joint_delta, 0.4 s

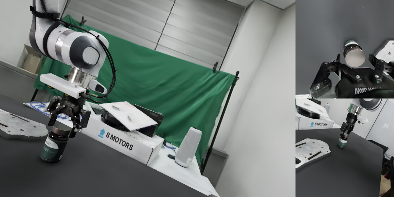R joints -5 31 3 -118 -1 149 0, 588 -22 99, 0 0 -100, 3 100 0, 88. Camera 82 -362 327, 98 21 -2, 20 -90 38

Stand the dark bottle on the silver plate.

R503518496501496518505500
